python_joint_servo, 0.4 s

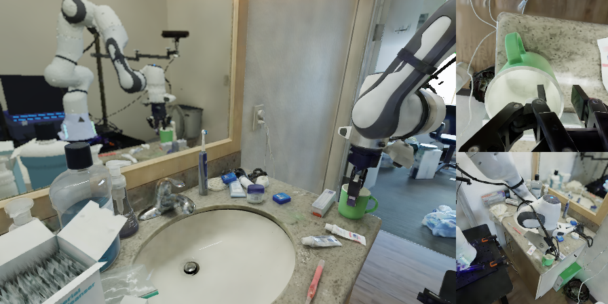R joints -24 10 -5 -142 -1 155 -40, 422 -235 69, 1 -3 -100, -20 98 -3, 35. Camera 239 441 409, 68 -65 -33, -68 -73 4
arm.servo_j([-0.416, 0.170, -0.089, -2.482, -0.018, 2.703, -0.704])
arm.gripper.move(0.035)

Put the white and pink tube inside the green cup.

arm.servo_j([-0.396, -0.037, -0.083, -2.573, -0.023, 2.570, -0.801])
arm.gripper.move(0.049)
